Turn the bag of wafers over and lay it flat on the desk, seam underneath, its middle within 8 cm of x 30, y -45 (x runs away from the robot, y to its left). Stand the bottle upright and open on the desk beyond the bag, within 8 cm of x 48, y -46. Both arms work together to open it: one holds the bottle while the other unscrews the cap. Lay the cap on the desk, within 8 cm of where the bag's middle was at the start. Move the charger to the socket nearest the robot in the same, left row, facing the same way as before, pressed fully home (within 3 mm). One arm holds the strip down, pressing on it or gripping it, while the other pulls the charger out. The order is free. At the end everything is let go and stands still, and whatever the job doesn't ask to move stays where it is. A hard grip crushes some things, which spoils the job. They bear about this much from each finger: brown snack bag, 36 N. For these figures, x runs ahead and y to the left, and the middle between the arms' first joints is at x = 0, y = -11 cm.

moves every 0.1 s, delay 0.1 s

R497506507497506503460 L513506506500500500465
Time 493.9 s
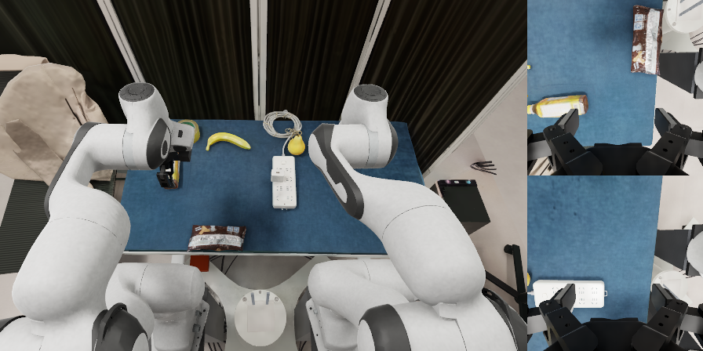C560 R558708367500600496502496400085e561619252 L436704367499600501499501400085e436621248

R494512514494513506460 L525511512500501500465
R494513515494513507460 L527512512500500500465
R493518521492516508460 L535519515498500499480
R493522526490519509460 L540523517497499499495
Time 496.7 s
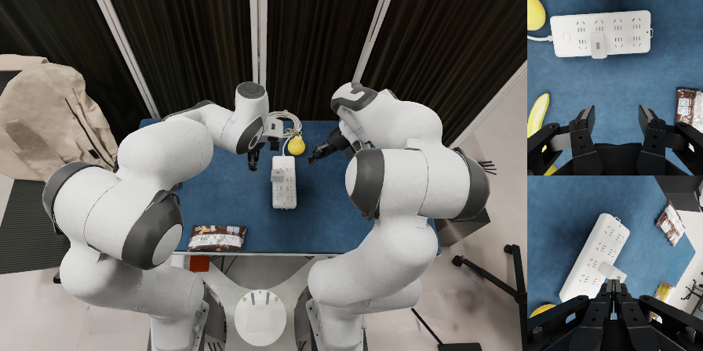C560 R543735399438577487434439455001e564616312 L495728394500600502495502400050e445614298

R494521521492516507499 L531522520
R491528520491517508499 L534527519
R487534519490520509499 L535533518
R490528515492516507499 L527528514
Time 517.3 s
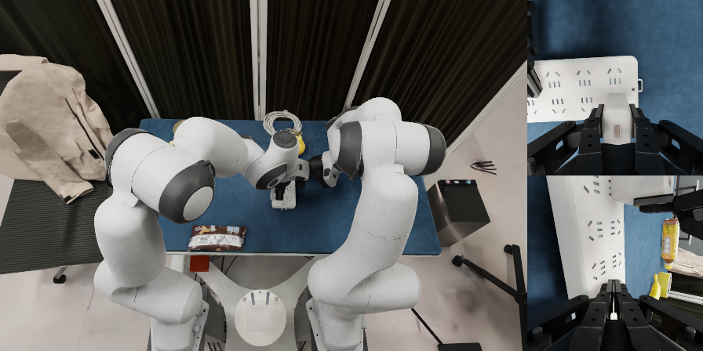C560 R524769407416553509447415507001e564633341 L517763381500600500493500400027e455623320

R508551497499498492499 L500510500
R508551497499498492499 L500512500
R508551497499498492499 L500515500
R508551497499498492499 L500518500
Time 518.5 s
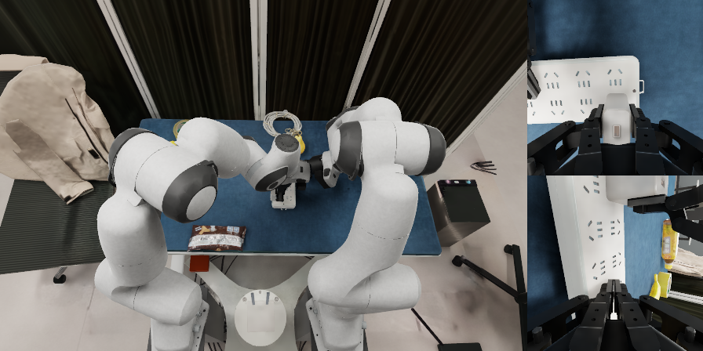C560 R524769407416553509447415507001e564633341 L517765381498600502493502400027e456623320

R508551497499498492499
R508551497499498492499
R506537497499498492499 L500500500500500500528
R505524496499498492499 L500500500500500500528
R503510496499498492499 L500500500500500500528
R502496496499498492499 L500500500500500500522
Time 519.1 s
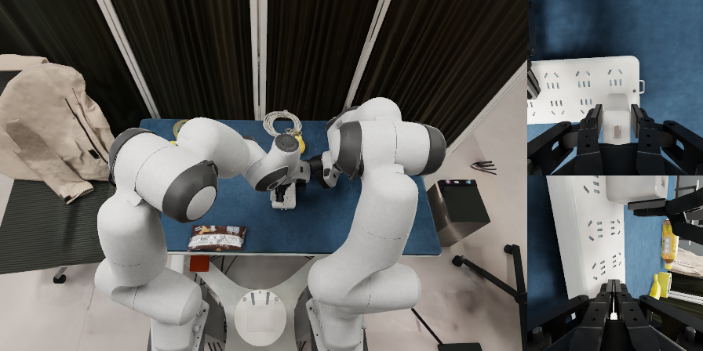C560 R524769407416553509447415506001e564633341 L517765381498600502493502400045e456623320

R505489495499499492499 L499485499500500500510
R509481495499499493499 L499470499
R511476494500499494499 L499459498
R518471493500499496499 L485452493499500499460
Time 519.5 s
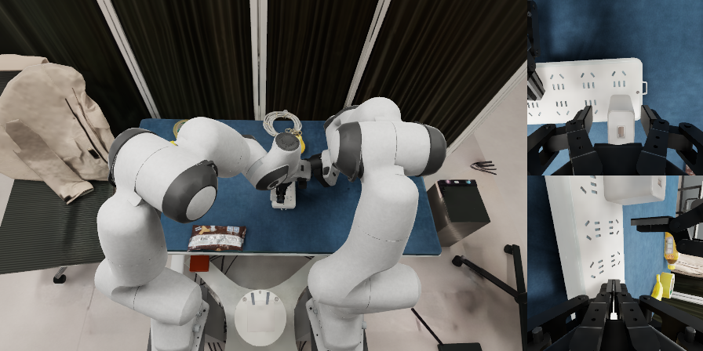C560 R525767407418556509444417507001e563631339 L518762383499600503494503400055e455622318

R522470492500499496499 L472450487498500498460
R521473492500499497499 L466458485498501497460
R521473491 L453471483499500495460
R522473490 L446483481498500492475
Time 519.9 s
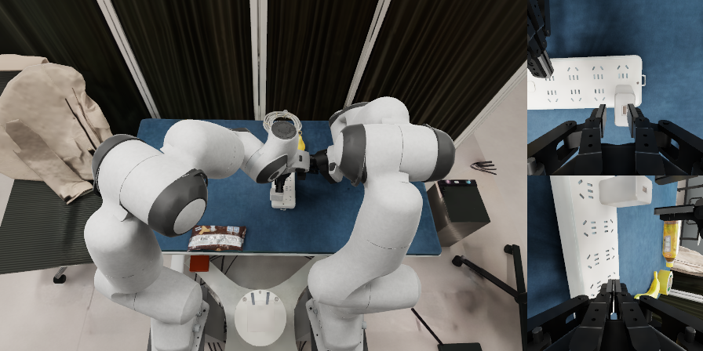C560 R530760407419558509443418507001e564627334 L514751383502600503494503400014e451618311

R521474490 L444491480498500490486
R516473484500498500540 L442495483500500489500
R511472478500498500540 L440495485501499488500
R506473473500498500540 L444494485501499489500
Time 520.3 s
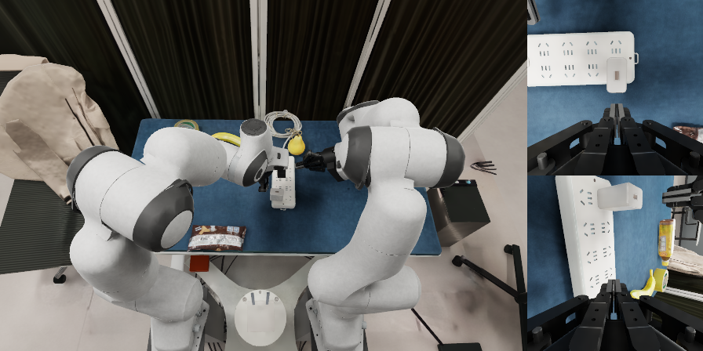C560 R535756406419557509443418507008e565625330 L502750382512599500495501400001e447615304

R503471469500498500536 L444493484501499488499
R501470467500498500523 L445493482501499488499
R502471469500498500511 L451493482501499488499
R495474465500498501500 L452494477501499488499
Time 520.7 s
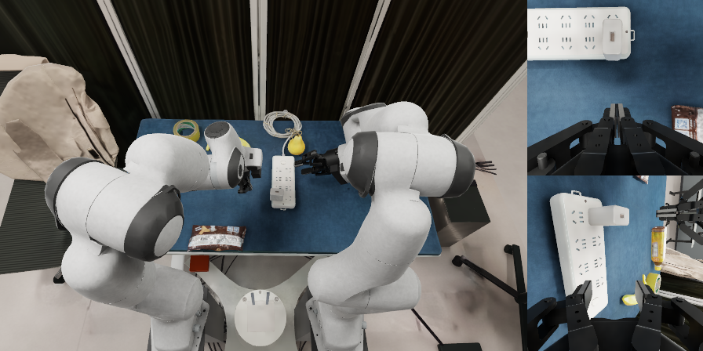C560 R534749399417556508445417506050e565620322 L486751380524597500497501400001e443613298

R489477462500498501500 L454495472501499488499
R488482465 L463495471501500489499
R481486464500498501500 L467495467500500490499
R473489464501497501500 L471495465500500489499
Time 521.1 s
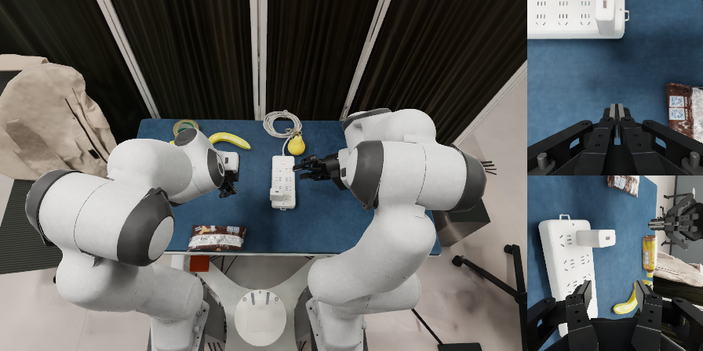C560 R532745391416553507447415506050e565617316 L475752377532595501499501400001e440613295

R467491465501497502500 L473495464500500489499
R462493465502498502500 L471496464501500488499
R461493465503498502500 L471496463501499488499
R462494465504498502500 L472496464502499487499
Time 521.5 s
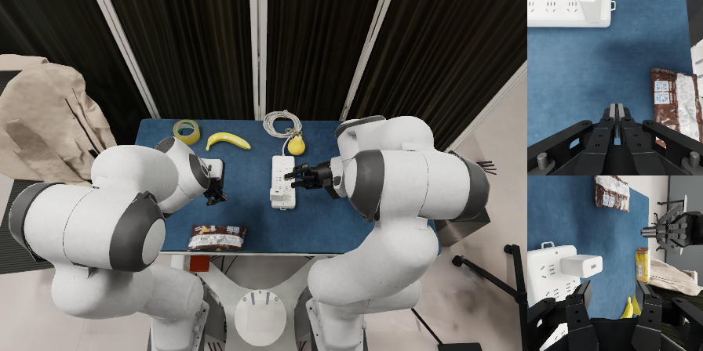C560 R521744380413549503451413507050e563615309 L464754369539592499499500400001e436612290

R463495464504499501500 L473496464502499487499
R464495465505499501500 L475495464502499486499
R466496465505499500500 L476495465502499486499
R466497465505499500500 L477495466503499486499
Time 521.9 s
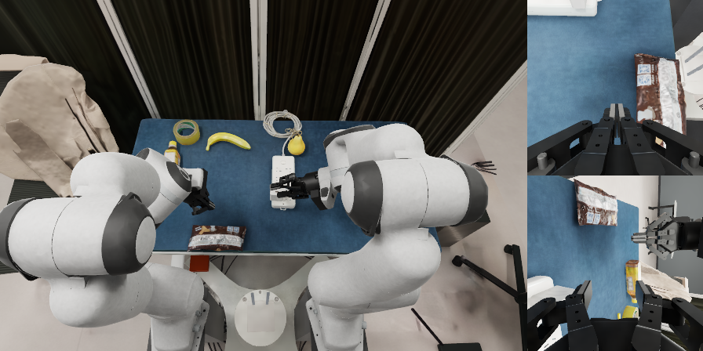C560 R509743370411545502455411506050e560614305 L455755362547588498500498400001e433612286

R467497465504499500500 L478496466503499486499
R467498466504498500500 L479496467503499487499
R470505465504498499500 L478497465503499487499
R472511465505498499500 L476497465503500487499
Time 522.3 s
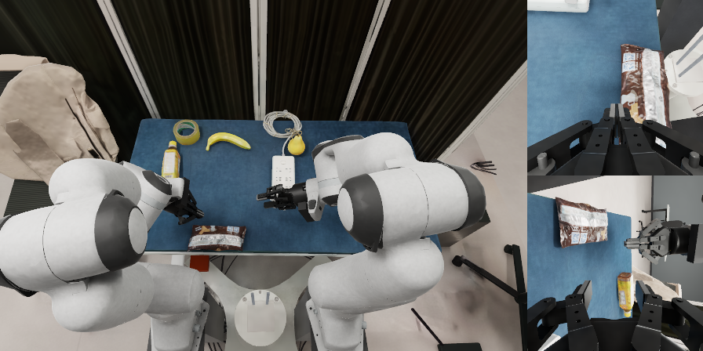C560 R498743360409541501459409505050e558613301 L446757355555583500502498400001e430612284

R478514469505499498500 L480496468503500488499
R485524471504499498500 L484499472503500489499
R491533474503499497500 L488502475503500490499
R494540476503499497500 L491506476502501490499
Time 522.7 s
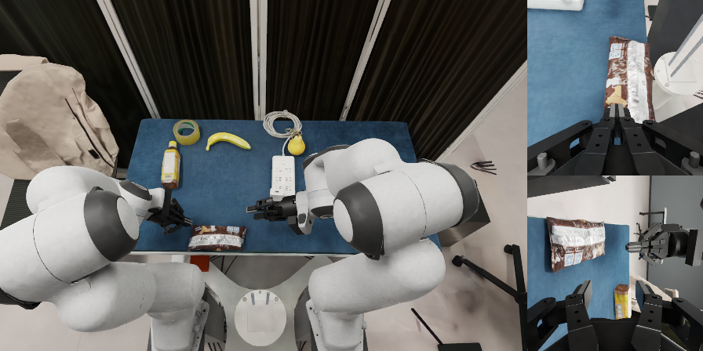C560 R492747351408540502460408503050e555614302 L437757348562578502504499400001e428612284

R495546478502499497500 L494511478502502491499
R495546481501499497500 L496514481501502492499
R495543484501499497500 L499515485500502493499
R494537487 L501513490500502493499
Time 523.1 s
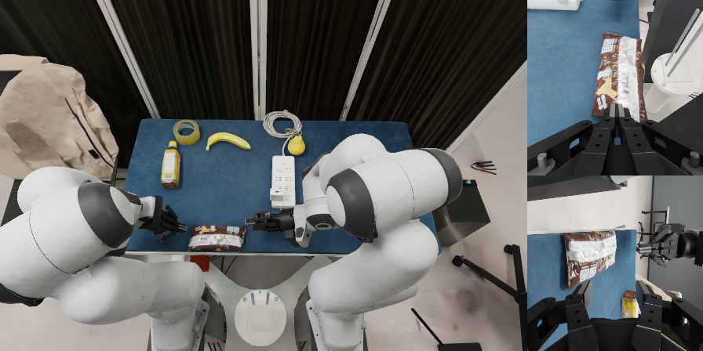C560 R491757345409541503459409503050e553616311 L434760343565576502504499400001e426613287

R493529492 L502509495501501494499
R493523497 L503509498502500494499
R493519500 L504509500503500493499
R493516502 L505509500503499493499
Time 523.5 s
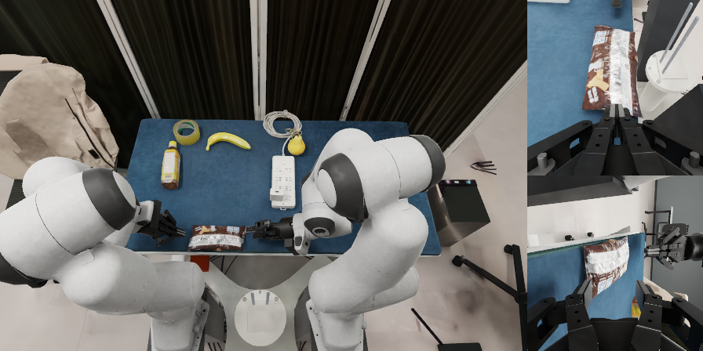C560 R491763342409542503458409503050e552619319 L432764341566575500502497400001e425613294

R493515502 L505509500503499493499
R494515501 L505509500503499494499
R494515501 L506509500503499494499
R494514501 L506507501503499494499
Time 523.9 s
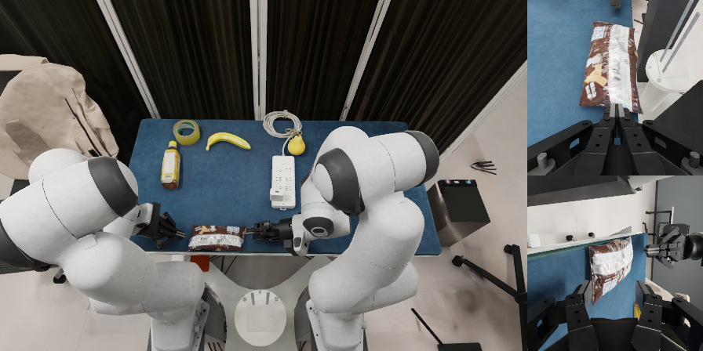C560 R491765342409542503458409503050e551621322 L432766341567574500502497400001e424614299

R494512501 L507504502503499494499
R494509501 L508501502503499494499
R494508502 L508499503503499495499
R495506502 L509498503504499495499
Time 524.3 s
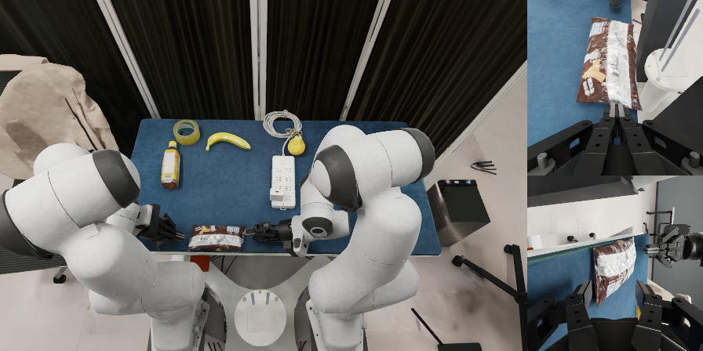C560 R491766342410543503458410503050e551622324 L431768340567574499502497400001e424615303

R495506502 L509497503504499495499
R495506501 L508498502503499496499
R496505500 L505499500502500497499
R498504500 L502500500
